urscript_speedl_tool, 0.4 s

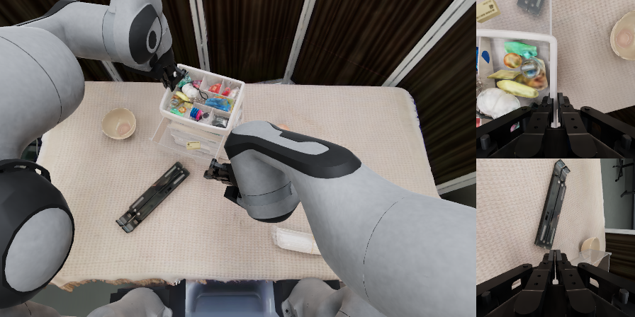R -72 667 215, -72 67 19, -63 -74 23, 1. L -198 619 475, 0 100 -1, -95 0 32, 5. Camera 842, 0 93 37, 100 -1 0

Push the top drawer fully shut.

speedl(in_tool([-0.107, 0.003, 0.001, -0.01, -0.35, 0.32]), a=5) # right
rq_move(254) # right
speedl(in_tool([0.000, 0.000, 0.000, 0.00, 0.00, 0.00]), a=5) # left
rq_move(255) # left
